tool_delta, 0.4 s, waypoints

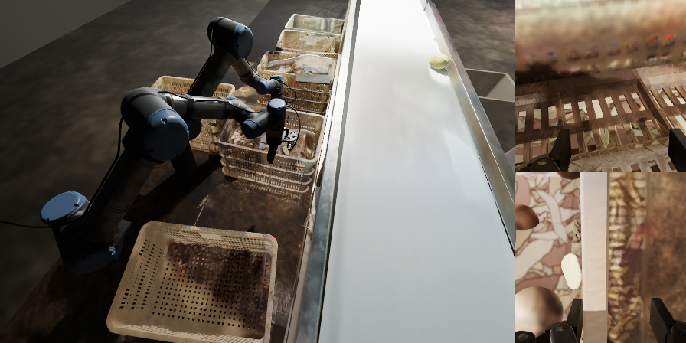R 74 864 757, 0 100 1, -28 1 -96, 51. L 132 1021 1139, 6 88 -48, 94 -22 -27, 70. Camera 1122, 0 79 61, 100 0 0

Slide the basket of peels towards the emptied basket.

R502516499500500500499 L487500508500499500499
